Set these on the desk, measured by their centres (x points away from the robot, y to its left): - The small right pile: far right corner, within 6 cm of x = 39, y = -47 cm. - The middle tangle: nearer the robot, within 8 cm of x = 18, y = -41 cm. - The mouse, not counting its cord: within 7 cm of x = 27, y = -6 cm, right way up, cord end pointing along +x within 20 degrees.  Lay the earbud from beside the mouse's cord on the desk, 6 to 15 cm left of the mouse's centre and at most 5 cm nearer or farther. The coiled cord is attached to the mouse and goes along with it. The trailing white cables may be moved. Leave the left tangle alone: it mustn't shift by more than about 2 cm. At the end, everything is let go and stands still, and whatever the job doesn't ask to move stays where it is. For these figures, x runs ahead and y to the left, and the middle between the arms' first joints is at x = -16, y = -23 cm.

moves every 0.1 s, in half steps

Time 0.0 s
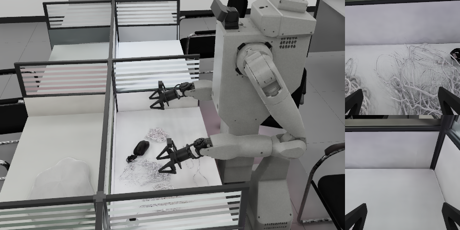C534 R469790707407535491490500600089e628781716 L484794580408538488489503599089e641780601

R510506483500496498460 L496500504495514493481
R521512466501492494460 L493500511491526485481
R528516457503490492461 L489494509488532483490
R530520459503490492482 L487488507485532486500
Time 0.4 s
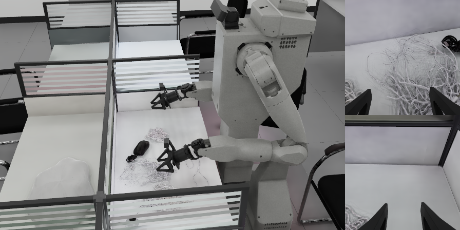C534 R472791700408537487486500599037e630780716 L482795582412547502506508599068e638780589

R530520461503490492500 L487488511485534486500
R530518461503490492500 L489492511485534484500
R530516459501490494500 L489492511488532483500
R530518459501490494500 L487492509487532485500
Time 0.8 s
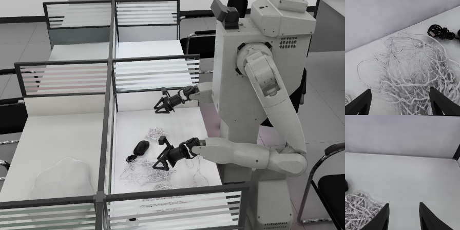C534 R477795693411542482480500598035e633779718 L480794584420558517530514594068e631778567

R530520459503490492500 L487494509487532485500
R530520459503490492500 L489496509486534483500
R530516459503490492500 L489494507485534484500
R530518459503490492500 L487492507485534484500
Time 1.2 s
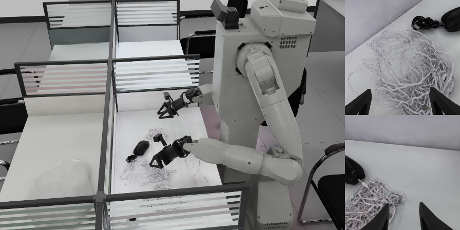C534 R482798684415547477474499597035e635777718 L479794586433568529553517583068e620772548

R528518461501490492500 L489496505485532484500
R525516466501492494500 L488494503487528487500
R520512476502494496500 L488494501491520491500
R513508487 L490494503491522489500
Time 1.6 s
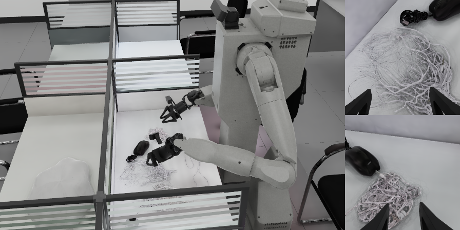C534 R486800678417550474469500595035e636777719 L477793587446577535569517571068e608764533

R506504499 L493498511489528485500
L489496505485532484500e417440429
L478486496485530486500e412438437
R504502500 L480486498485534484500e409442447
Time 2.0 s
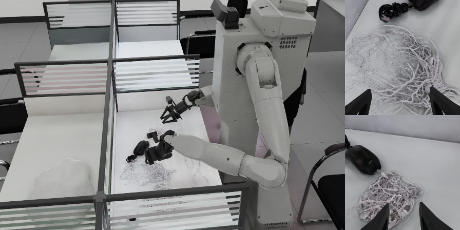C534 R486800678417550474469500595035e636776719 L477794589463585538583511555068e595755522

L480488502485536484500e405448460
L483490506484540482500e402454470
L481490504484542480500e398456478
L478488504482546478500e391460485
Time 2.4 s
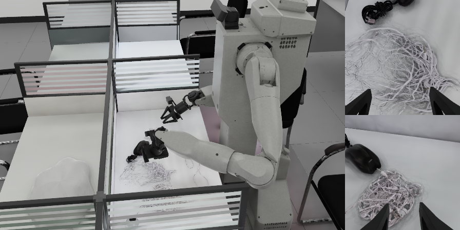C534 R487801678418550474469499595035e637776719 L476794590478590539592506539068e583749518

L478486504480548478500e386464495
L480488504484538482500e410472499
L484488502487528489500e434478499
L484488500492516495500e456486500
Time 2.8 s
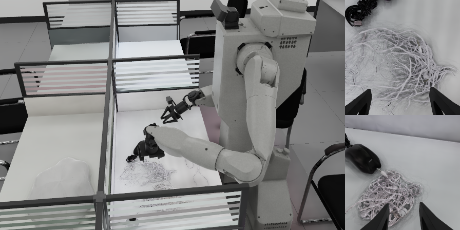C534 R487801678418550474469499595035e637776719 L475793591493594535598499522069e573746517

L486488501498506500500
L498498504
L503506506
L505506509
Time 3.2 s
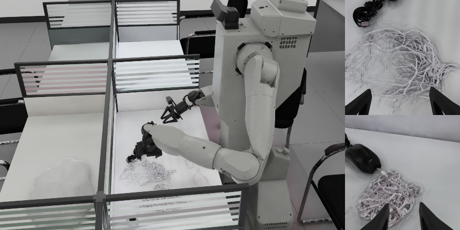C534 R487801678418550474469499595035e637776719 L473792590493594534598500521069e571745517

L505504509
L504502504
L504502504
L502502504
hold
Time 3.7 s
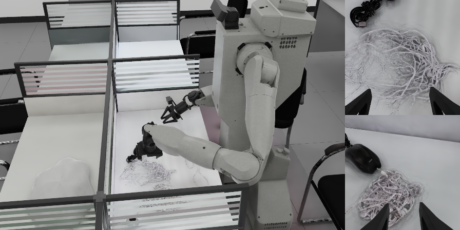C534 R487801678418550474469499595035e637776719 L473792590493594534598499521069e571745517

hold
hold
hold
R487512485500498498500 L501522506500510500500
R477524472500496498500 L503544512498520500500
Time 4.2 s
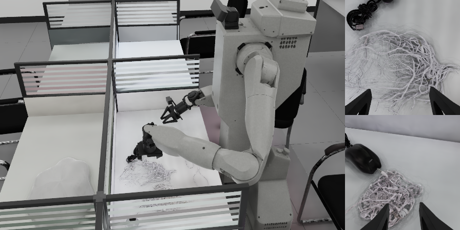C534 R486802677418550473468499595035e635777719 L474795591495594534599500516069e570746518

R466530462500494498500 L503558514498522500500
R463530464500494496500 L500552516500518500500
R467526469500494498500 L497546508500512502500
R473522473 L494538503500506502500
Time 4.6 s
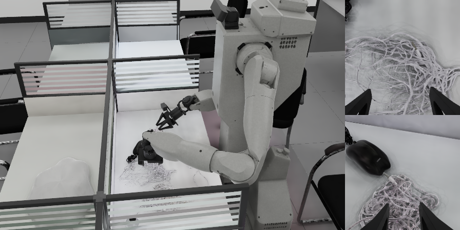C534 R480808670420552470464499593035e628781718 L475806594500594534600499504069e569749521

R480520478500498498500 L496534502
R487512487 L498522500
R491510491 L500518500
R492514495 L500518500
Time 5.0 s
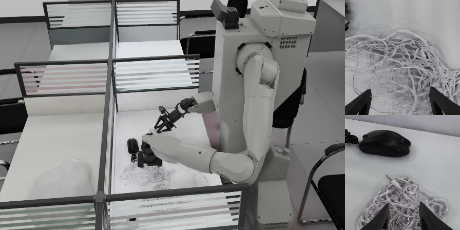C534 R478811668421553469463499593035e625782717 L474810594500594535600499503069e569750522

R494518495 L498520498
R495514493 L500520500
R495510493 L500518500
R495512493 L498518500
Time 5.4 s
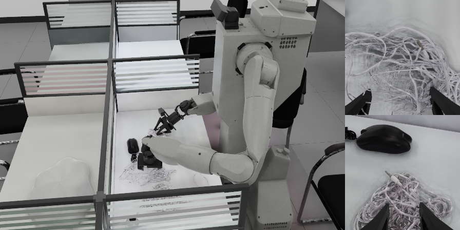C534 R478813668421553469463499593035e624783716 L474813594500594535600499503069e569751523

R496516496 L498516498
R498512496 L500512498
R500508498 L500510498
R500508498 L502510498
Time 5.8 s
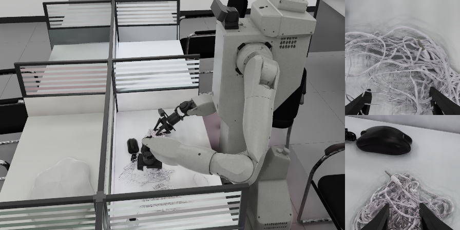C534 R477814667420552469463499593035e624783716 L474813594499594535600499503069e569752523

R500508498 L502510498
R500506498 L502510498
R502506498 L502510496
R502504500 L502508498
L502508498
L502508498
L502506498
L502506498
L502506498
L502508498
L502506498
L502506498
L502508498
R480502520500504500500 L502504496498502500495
